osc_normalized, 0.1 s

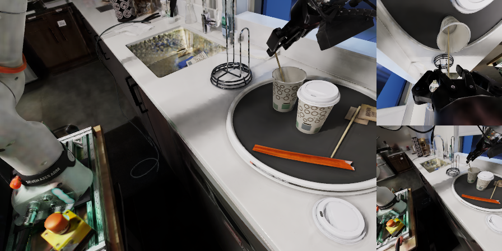R 695 -37 188, -5 56 -82, -100 -9 -1, 49. Camera 278 -488 473, 18 71 -68, 91 -38 -16

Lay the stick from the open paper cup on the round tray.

[0.000, 0.011, -0.015, 0.000, 0.000, 0.000, -0.16]
